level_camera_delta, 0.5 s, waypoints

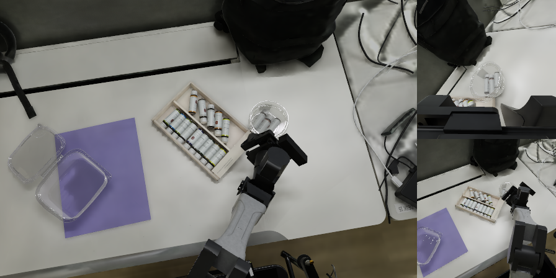R 142 1011 278, 21 53 82, 67 53 -52, 60. Camera 1089, 0 96 28, 100 0 0

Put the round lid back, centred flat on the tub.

R498500492463478469501
